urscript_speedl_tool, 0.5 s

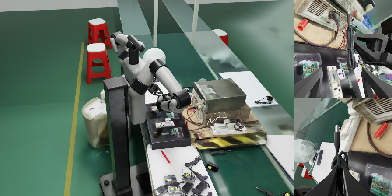R 191 1054 1532, 43 37 82, 36 77 -53, 8. L 103 1057 1598, 81 25 -54, -19 -75 -63, 55. Base. Camera 1277, 0 56 83, 100 0 0

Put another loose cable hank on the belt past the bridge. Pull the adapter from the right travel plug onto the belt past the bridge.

speedl(in_tool([0.000, 0.000, 0.000, 0.00, 0.00, 0.00]), a=5) # right
rq_move(255) # right
speedl(in_tool([-0.050, 0.040, 0.019, -0.08, 0.10, -0.10]), a=5) # left
rq_move(102) # left
set_base([0.000, 0.000, 0.000])
